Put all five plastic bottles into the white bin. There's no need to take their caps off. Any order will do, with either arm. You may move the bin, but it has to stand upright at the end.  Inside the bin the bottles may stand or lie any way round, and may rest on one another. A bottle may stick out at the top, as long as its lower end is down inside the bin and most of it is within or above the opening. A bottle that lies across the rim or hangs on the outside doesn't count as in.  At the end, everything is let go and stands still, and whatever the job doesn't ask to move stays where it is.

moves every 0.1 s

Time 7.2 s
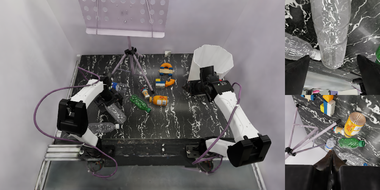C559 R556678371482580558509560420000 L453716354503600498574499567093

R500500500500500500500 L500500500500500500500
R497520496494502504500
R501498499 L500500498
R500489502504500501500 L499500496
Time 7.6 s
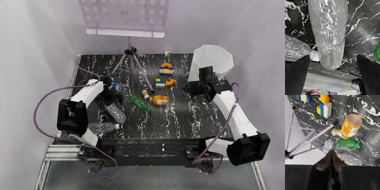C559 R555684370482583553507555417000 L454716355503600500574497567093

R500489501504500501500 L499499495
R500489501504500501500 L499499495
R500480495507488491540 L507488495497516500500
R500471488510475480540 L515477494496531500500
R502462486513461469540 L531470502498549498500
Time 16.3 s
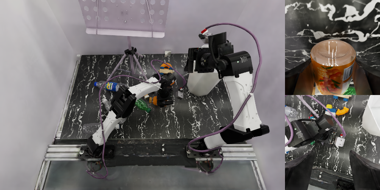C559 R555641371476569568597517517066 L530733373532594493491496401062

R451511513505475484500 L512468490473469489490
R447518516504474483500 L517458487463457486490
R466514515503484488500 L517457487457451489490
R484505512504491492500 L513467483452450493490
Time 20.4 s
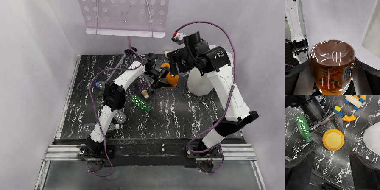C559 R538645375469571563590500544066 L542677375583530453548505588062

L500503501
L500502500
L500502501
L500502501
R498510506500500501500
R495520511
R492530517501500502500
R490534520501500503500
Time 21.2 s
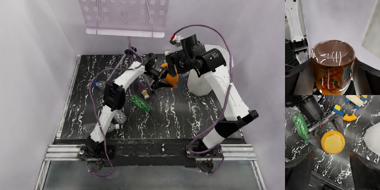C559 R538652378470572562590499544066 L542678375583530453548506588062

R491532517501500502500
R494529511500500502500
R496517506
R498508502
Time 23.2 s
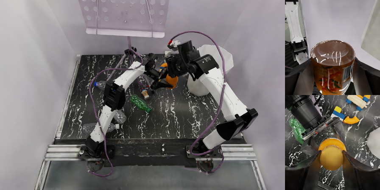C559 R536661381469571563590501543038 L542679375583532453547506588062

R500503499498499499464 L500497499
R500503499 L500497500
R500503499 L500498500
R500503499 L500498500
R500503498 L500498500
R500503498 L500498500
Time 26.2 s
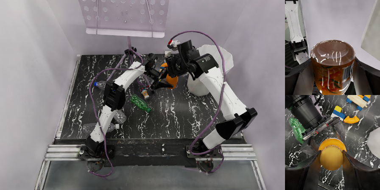C559 R536661382469572562590501544038 L542679375583531453547506588062

R500501499 L500499500500500500531
R500494505504502501490 L500505501501499503500
R499487509508503502490 L500507502502499505500
R499486510508503503490 L500508502502499505500
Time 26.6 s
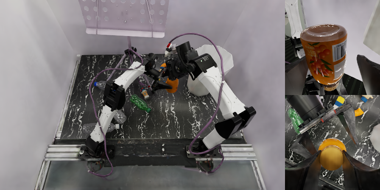C559 R537665378470577556589502546038 L542676375584526451549505587092

R499486510508503503490 L500508502502499505500
R500486509507503503490 L487513508503496508500
R500488506506502502490 L473516515504493511500
R513491496503502499490 L446523520514489522500
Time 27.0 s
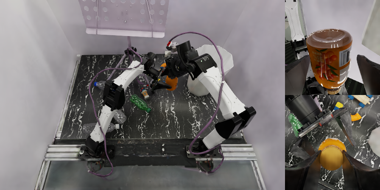C559 R536663381469574560589501545038 L539678377583532455546504589092

R525494486500502496490 L421525522524486532500
R535496478497502494490 L405519505532492536500
R543500473494502491490 L401512488536501536500
R546495473496502490490 L406522473532510535500
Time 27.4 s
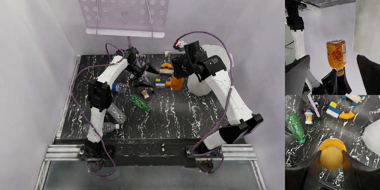C559 R544658377472572563591499542038 L513681381573564478536491593092

R547491474498501490490 L411538467526515536500
R544467488507502495490 L410553467521517537500
R541445501516502499490 L408557471519518537500
R535424516524502503490 L405552475519519536500
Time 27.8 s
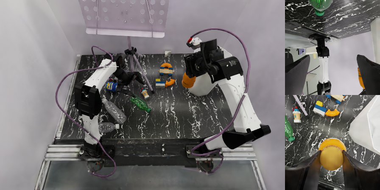C559 R558647376479566572593492535038 L489693371546587484552489585092

R529414524529500505490 L405546478521520535500
R535426535528501503490 L409542480520520534500
R543441547525502500490 L412542480519520533500
R552472558517504497490 L426538477513515527500
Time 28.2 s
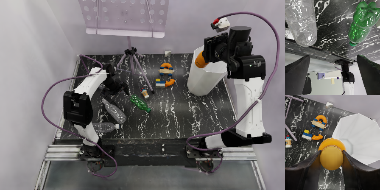C559 R573625384485542590596486523038 L464705361518598493567493574092

R555494564510505495490 L438535473507511522500
R551513557503504495490 L459524483504507515500
R547521548499504497490 L475515493503505510500
R527516531 L486508502503503507500
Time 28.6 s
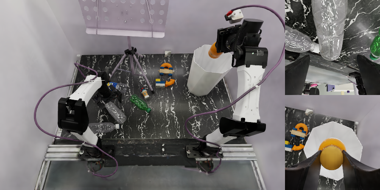C559 R592628399497540592598482511037 L453710356506600495572499569092

R512510519 L490506502502502505500
R498504511501496499490 L491506500501501504500
R495503508501495499490 L492506499501501504500
R495504507500495499490 L493505499500500504500
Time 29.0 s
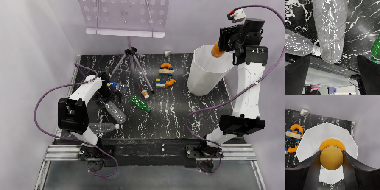C559 R595629401498539592598482509037 L452711356504600497573499568092

R495503505500495500490 L495502499
R496502504500496500490 L498500500
R497503504
R499503504
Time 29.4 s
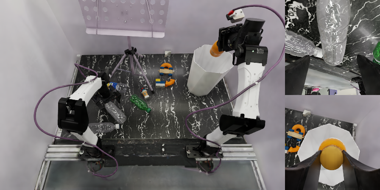C559 R593628402495539592597481513037 L451712356501600497573501568092

R500504503
R501504502
R501502501
hold
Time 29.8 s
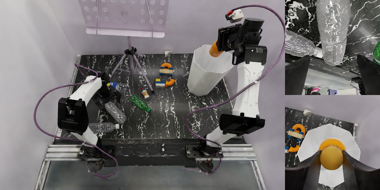C559 R593629403494539592597481514037 L451712356501600497573501568092

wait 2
R502519506494500501490 L503515501502500499500
R504538512488499501490 L505530503504501498500
R505559517484498502490 L506540504504501498500
R505575518480497502490 L506541508505501498500
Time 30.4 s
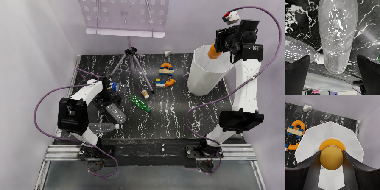C559 R593639406493547588597484517037 L450720354502600497573501568092

R505582512480497502490 L507535511505501498500
R504576509482497502490 L506533508502500498500
R502573505484496502490 L505529502499500499500
R501570504486496502490 L504525497496500500500
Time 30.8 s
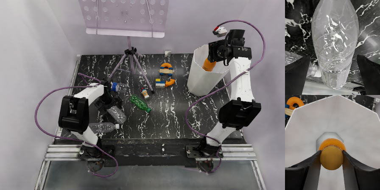C559 R594661408489563577597490522037 L451727355502600500573498568092

R501572502486496502490 L503517497497500500500
R500574500486496502490 L504511499
R500569500486496502490 L503508499
R500564499487497502490 L503508499
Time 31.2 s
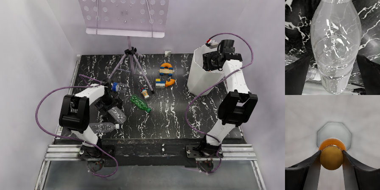C559 R594687408485576563596497527037 L451729355502600500573499568092

R500555499488497502490 L503508498
R500548498490498502490 L503507498497501499500
R499539497491498502490 L502507498497501499500
R499533496492499502490 L502504498
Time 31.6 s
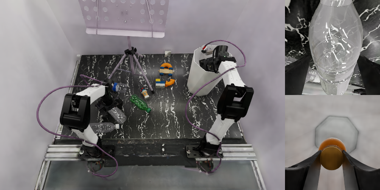C559 R594701409483582555596501529037 L451731354502600498573500568092

R499521496494499502490 L501501499
R499513495496499501490
R499507494497499501490
R499504494
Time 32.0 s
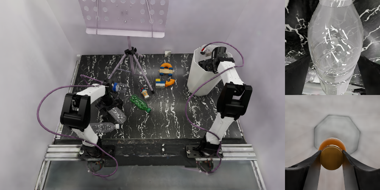C559 R594704409483583553596502529037 L451731354502600497573500568092

R499504494
R499504494
R499504494
R499504494
R499504494
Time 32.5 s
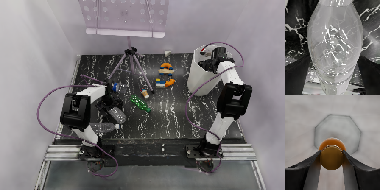C559 R593705409482583552595502530037 L452731354502600497573500568092

R500502495
R500501496
R500500497
hold
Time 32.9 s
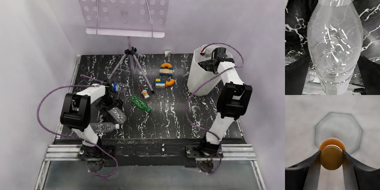C559 R593706408481584551596503529037 L451731354502600497574500568092

hold
hold
hold
hold
hold
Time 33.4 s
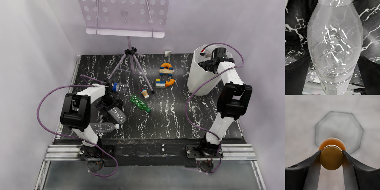C559 R593706407481584551596503529037 L451731354502600497574500568092

R500499501501500500528 L500500500500500501460
R500499501501500500528 L500500500500500501460
R500499501501500500527 L500500500500499501460
L500500500500499500460
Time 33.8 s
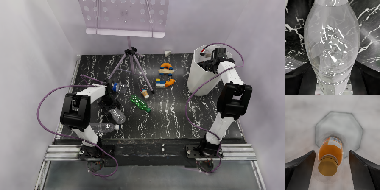C559 R593706407481584551596503529064 L451731354502600497574500568053

L501500500500499500460
L501500500500500500460
L500500500500500500460
hold
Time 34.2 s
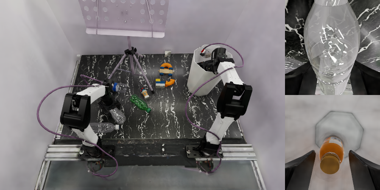C559 R593706407481584550595504529064 L451731354502600497574500568053

R500498502
R500498502
R501497502
R500498501
R500498501
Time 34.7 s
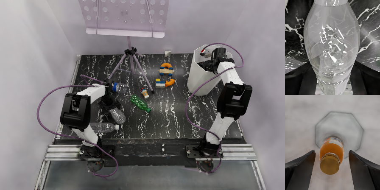C559 R593706407481584551595504530064 L451731354502600497574500568053

R500498501
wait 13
R500483493498500501500 L507485502503505495490
R499466486496499502500 L513471503505511491490
R494442486497496506500 L531456511514525482490
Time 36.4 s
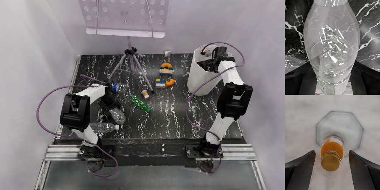C559 R593702407481584550595504530064 L453729354506600497576497565053

R489424487499494510500 L548445521523537475490
R485414488504490513500 L560443526529545471490
R481414488507488515500 L565447525532549471490
R476424477509484515500 L566452522533549471490
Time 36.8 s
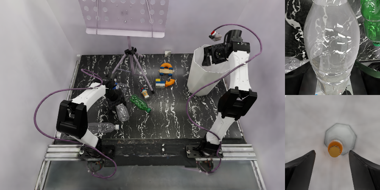C559 R591669409470573561593507537064 L467716356530595510590468529053

R471432470510481514500 L567453522535549471490
R462447457508477512500 L567450522536548471490
R455447447509474510500 L568447523538548470490
R446451436510471508500 L568444522540547469490
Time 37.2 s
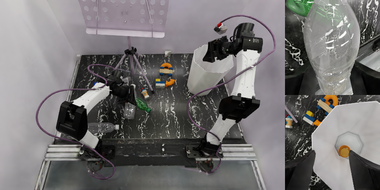C559 R583652399452562562584510554064 L484707358557581512582446480053

R439455430511469507500 L568445519540547468490
R434466428510467507500 L567447516540547468490
R430478430508466507500 L567449515540546467490
R430491437506465506500 L567450513540546467490
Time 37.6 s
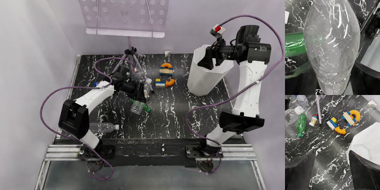C559 R565637379433550555564502577064 L501697360579561505549441436053

R433498444505465505500 L565450511541545466490
R438507453501468504500 L564449508542544465490
R443513459498471504500 L562448506542543463490
R462515474495480503500 L560451504540541464490
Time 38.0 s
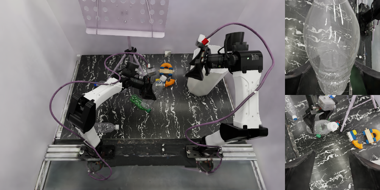C559 R546635363417545534537498593064 L518688362591539486505458410053

R479514488495488502500 L558453502539539464490
R492509499497495501500 L551461502533532469490
R496509501496497501500 L544468502527526474490
R496509501496497501500 L529475502519517481490
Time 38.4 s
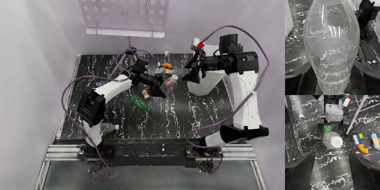C559 R543636361415545529532499595064 L532682362592523468472483406053

R497508502496498501500 L517479503513511486490
R497507502496498501500 L508483502509507490490
R498506502497499500500 L505484503508506491490
R498505502 L505485503507505492490
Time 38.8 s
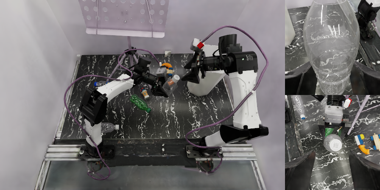C559 R543637361415544528531500595064 L534680362591520465467489406053

R499505502 L505486503506504493490
R500504501 L504488504505503494490
L503493503504502496490
L501497502502501498490
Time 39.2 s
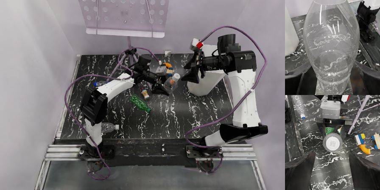C559 R543638362415545527531501595064 L536677363591516463463496407053

hold
hold
hold
hold
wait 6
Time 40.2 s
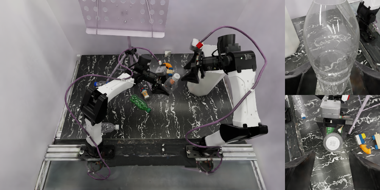C559 R543638362415545527531502595064 L536677363591516462462496407053

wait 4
R496506505502500501500
R492513510503501502500
R485519515505502502500
R481515519508504503500
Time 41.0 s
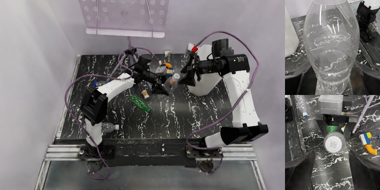C559 R540646362414546523529506596064 L536677363591516462462496407053

R479513514508503502500
R480514508505502501500
R488506507505502501500
R494498509505503501500
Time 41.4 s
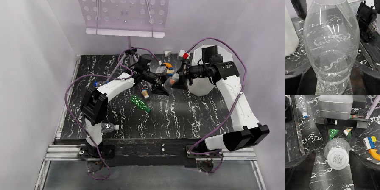C559 R534653362413545521527506596064 L536677363591517463463495407053

R500492509505504501500
R501491507505504501500
R501492506505503500500
R501492506505503500500
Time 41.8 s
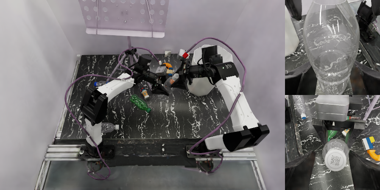C559 R534653363414545523528505596064 L536677363591517463463495407053

R501492505504502500500
R501494504503502500500
R501496502
R501496501
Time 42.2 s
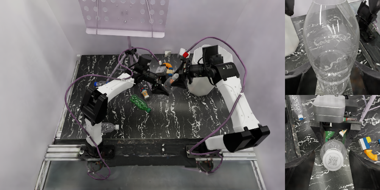C559 R534652364414544526530503595064 L536677363591517463463495407053

R500497500
R500498500
hold
hold
R500497500500500500460
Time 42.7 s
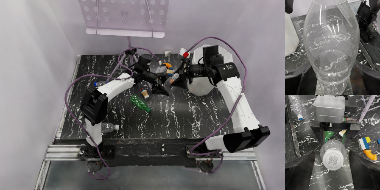C559 R534652364414544526530502595064 L536677363591517463463495407053

R500496500500500500460
R500496500500500500460
R500499498499499500471
R500499498499499500471
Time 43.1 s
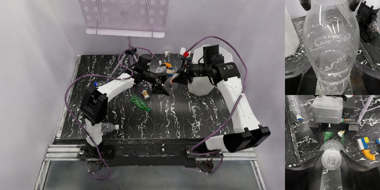C559 R534651364414544527531501595030 L536677363591516462462496407053

R500499498499499500472
hold
hold
hold
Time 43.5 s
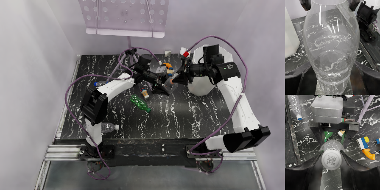C559 R534651364415545527531501595030 L536677363591516462462497407053

hold
hold
hold
hold
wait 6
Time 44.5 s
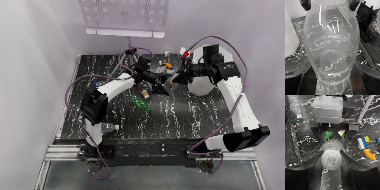C559 R534651364415545527531502595030 L536677362591516462462496407053

L500501500499500500540
L500501500499500500540
L500501500500500500538
R500502501 L500500500500500500506
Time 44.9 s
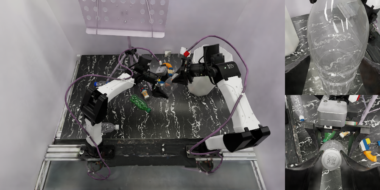C559 R534650363413543525529502596030 L536677363591517463463495407091

R501504502
R502504503
R502504503
R502504503 L486496504499499499500
R501504502 L472493508497497499500
R514512496497505494490 L450495511486489505500
